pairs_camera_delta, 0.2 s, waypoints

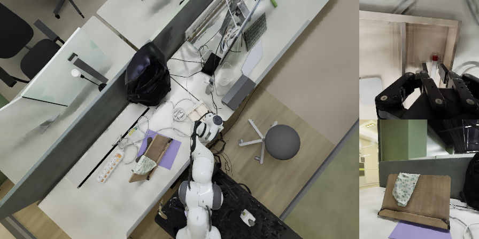R 198 69 1271, -14 19 97, -75 62 -23, 30. Camera 1295, 0 -7 -100

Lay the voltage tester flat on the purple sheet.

position x=+1 y=+0 z=+2 rotation rx=+0.3 ry=+0.0 rz=-0.1 grip=+1
